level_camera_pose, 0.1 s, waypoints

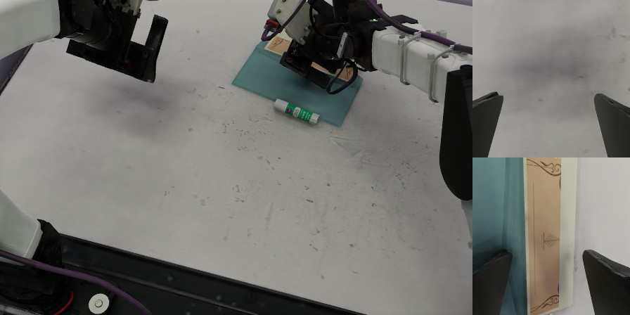R 150 665 634, -38 68 63, 41 -48 77, 71. L -182 608 552, 24 82 52, 91 -1 -41, 90. Camera 702, 0 86 52, 100 0 0
R538666409462568563541452577071 L454652388524582552591499459090

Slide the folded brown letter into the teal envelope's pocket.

R535668401461573556541459581072 L462649387523579556592500462090
